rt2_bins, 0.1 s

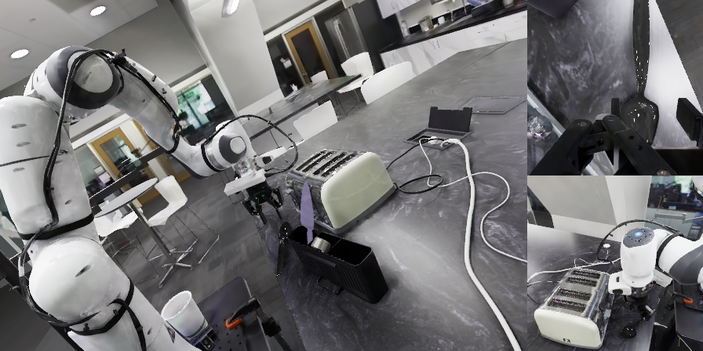R 381 312 108, -9 -15 -98, -85 53 0, 57. Camera 304 -536 522, 14 94 -30, 84 -27 -47

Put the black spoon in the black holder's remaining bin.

0 128 128 128 128 128 128 93
